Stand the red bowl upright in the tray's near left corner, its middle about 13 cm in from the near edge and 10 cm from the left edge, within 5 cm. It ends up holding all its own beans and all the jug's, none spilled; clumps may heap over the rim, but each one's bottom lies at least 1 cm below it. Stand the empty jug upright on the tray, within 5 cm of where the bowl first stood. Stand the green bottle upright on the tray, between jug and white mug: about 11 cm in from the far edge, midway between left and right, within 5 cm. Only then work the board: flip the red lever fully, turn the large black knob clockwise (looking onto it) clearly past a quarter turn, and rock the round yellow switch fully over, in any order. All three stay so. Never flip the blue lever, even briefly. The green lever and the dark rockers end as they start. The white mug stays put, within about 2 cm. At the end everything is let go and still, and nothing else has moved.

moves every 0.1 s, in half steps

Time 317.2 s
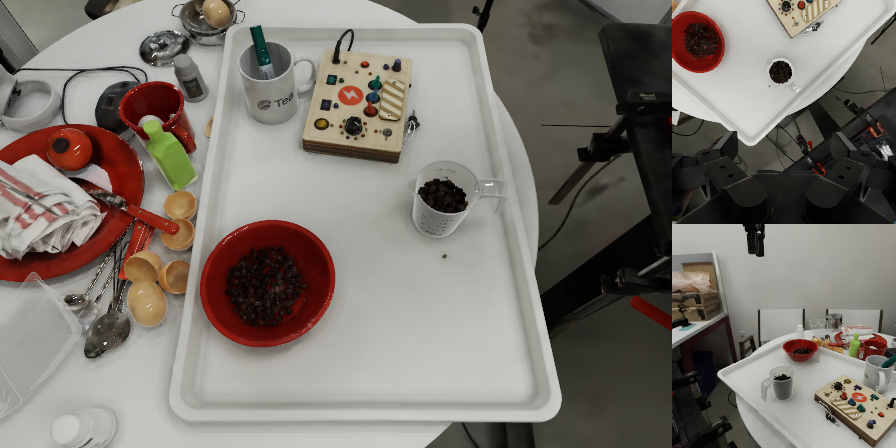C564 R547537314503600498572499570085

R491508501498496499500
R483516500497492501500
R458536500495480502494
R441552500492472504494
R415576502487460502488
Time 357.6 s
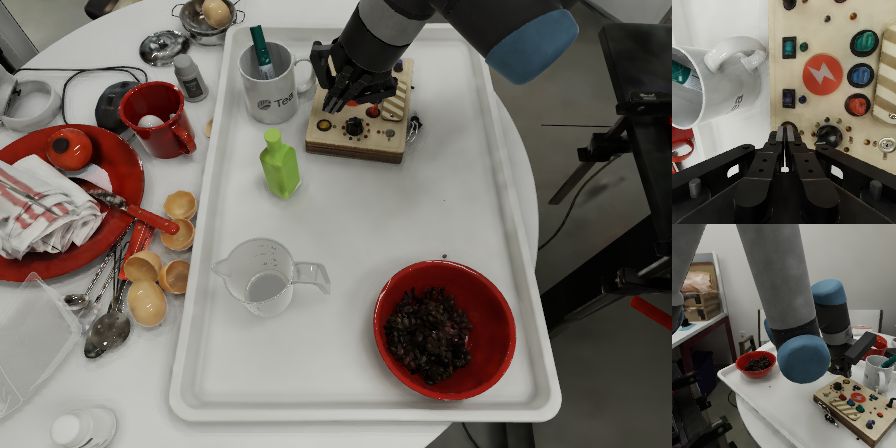C564 R501625356461592507590540484001

R474502491502500507500
R487502495
hold
hold
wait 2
R500512500
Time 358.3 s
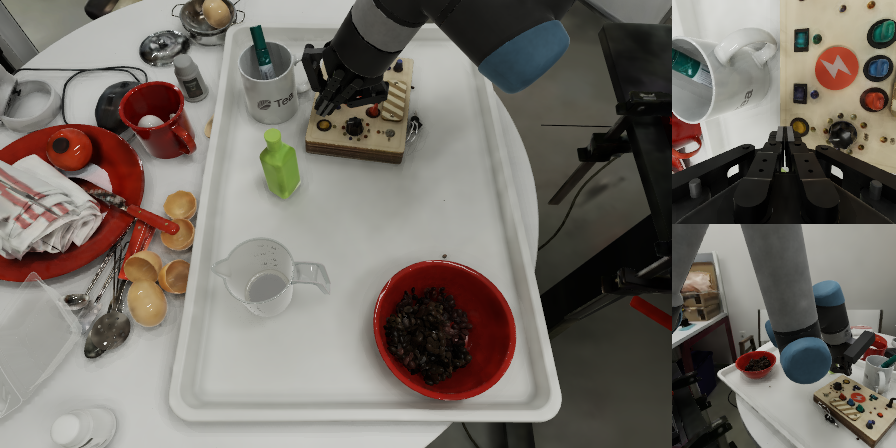C564 R498625356459591507589542484001

R503524499
R503532499
R503532499
R501522498
R501514498
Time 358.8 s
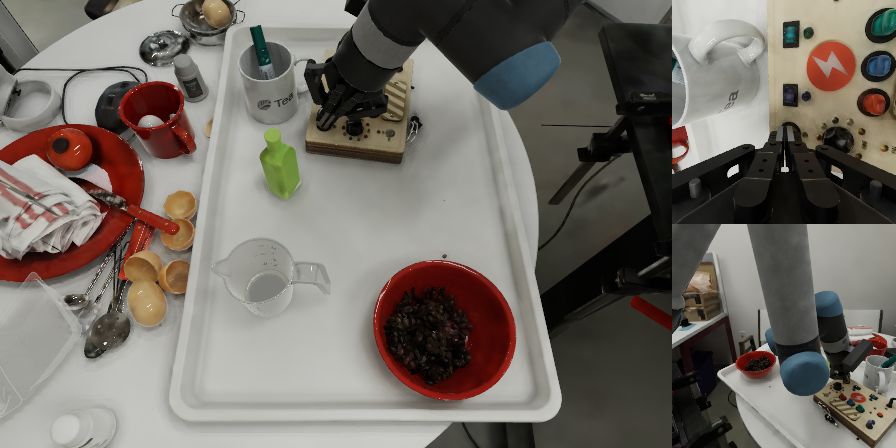C564 R499631355459591507589542484001

R500506500
R501506503
R501504503
hold
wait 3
R500486500
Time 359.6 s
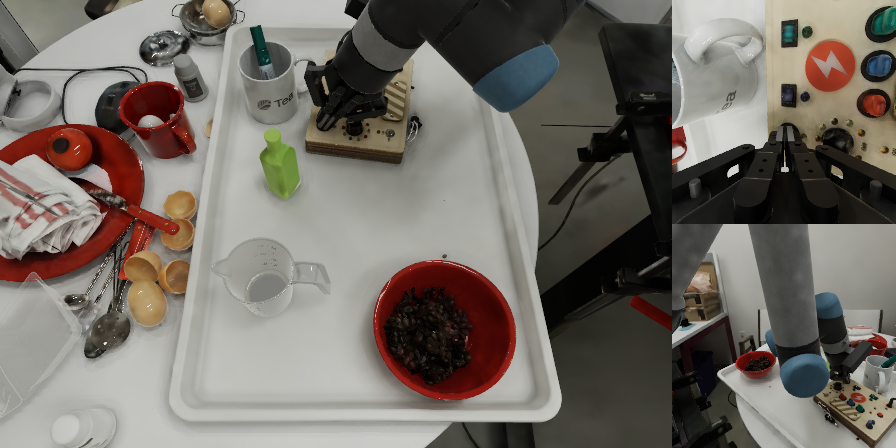C564 R499631355459591507589542484001

R500474500
R511442498500498500528
R520422497500498500528
R532404494500500500540
R536406494500500500540
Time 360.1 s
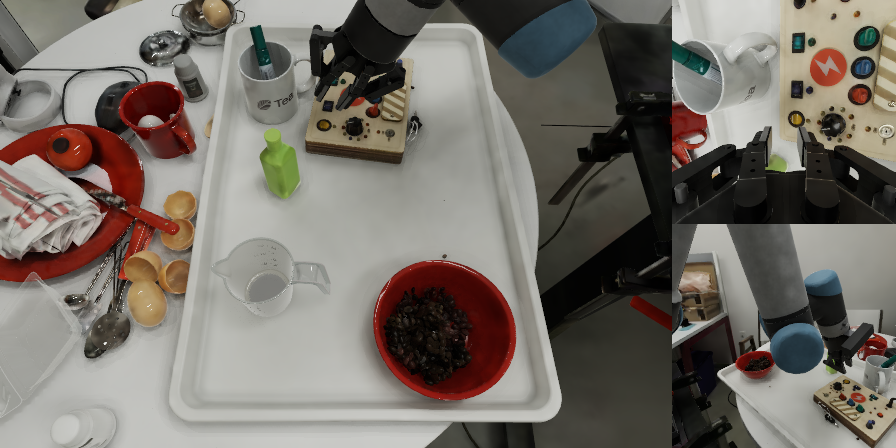C564 R502617355459591507590542485030

R532426494500500500540
R523448495500500500540
R511476498500500500538
R507490498500500500526
R503500499500500500515
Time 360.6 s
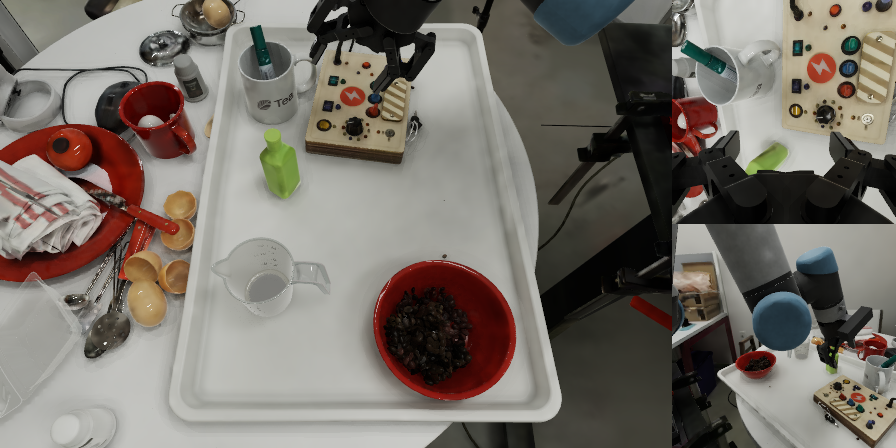C564 R506608354458591507589542485083

hold
hold
hold
hold
hold
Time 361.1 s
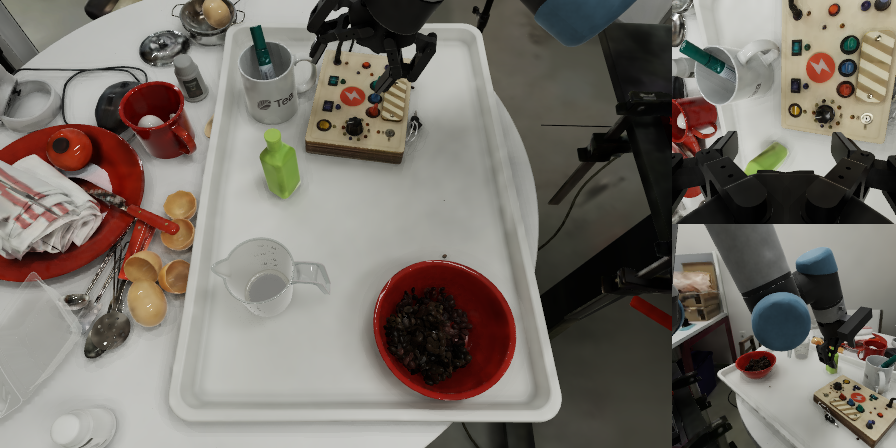C564 R506608354459591507589542485084

hold
hold
hold
hold
hold
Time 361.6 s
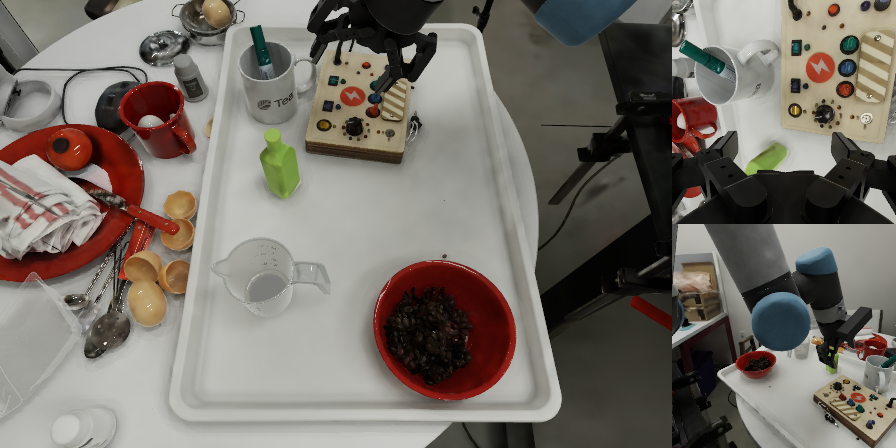C564 R506608354459591507589542485084

hold
hold
hold
hold
hold
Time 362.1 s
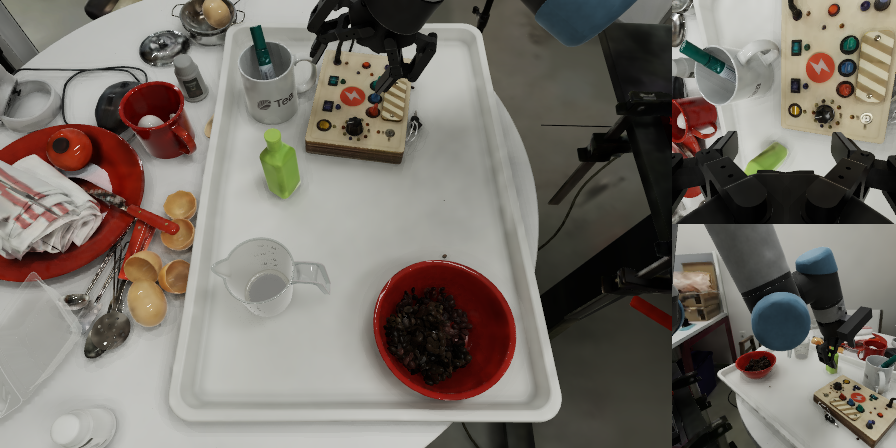C564 R506608354459591507589542485084

done
